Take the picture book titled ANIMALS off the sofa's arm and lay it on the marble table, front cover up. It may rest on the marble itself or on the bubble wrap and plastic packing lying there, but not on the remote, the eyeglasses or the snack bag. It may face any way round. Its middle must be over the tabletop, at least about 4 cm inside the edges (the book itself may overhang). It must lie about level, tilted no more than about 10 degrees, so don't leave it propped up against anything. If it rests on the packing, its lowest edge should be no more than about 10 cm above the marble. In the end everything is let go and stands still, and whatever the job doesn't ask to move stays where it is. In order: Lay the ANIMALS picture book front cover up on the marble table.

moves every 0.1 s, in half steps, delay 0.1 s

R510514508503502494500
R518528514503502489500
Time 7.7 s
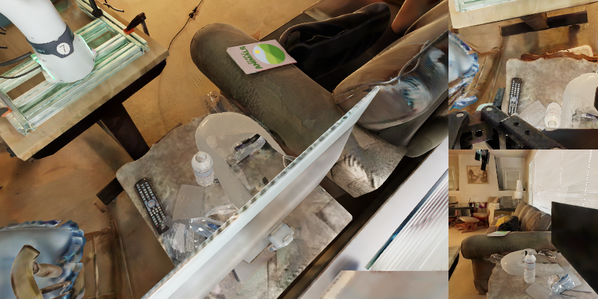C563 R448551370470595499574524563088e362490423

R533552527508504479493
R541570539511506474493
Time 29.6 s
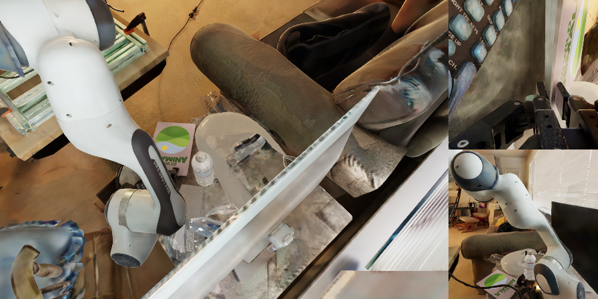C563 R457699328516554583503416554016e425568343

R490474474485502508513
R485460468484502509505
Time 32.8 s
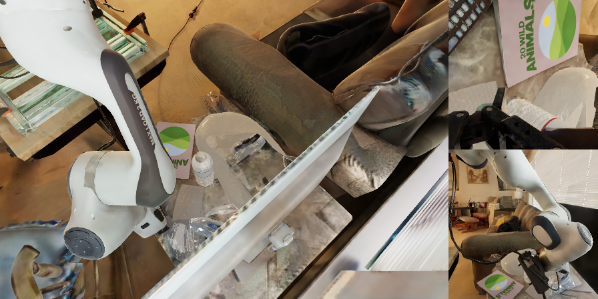C563 R454671315512577563515436575088e426534356

R501504499
R501504499
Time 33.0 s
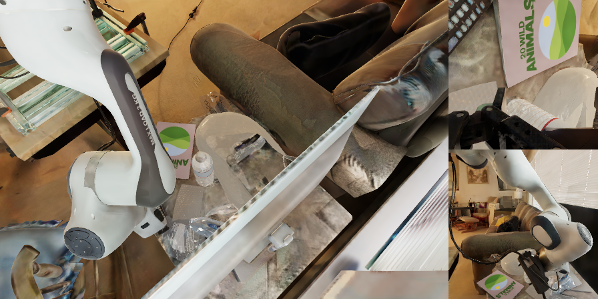C563 R454671315512577563515436575088e426534356

hold
R503502497
R503500497
R503500497
R503500497
done
